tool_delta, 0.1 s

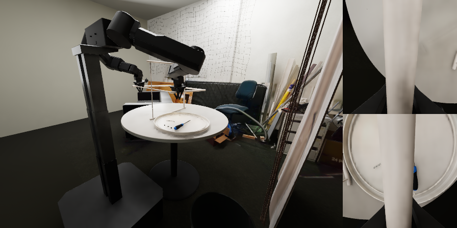R 52 194 983, 5 99 9, 75 2 -67, 20. L -305 186 1293, 4 100 7, 76 2 -65, 23. Camera 409, 0 31 95, 100 0 0

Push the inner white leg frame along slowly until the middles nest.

R477508536498492502499 L482494512505493501501
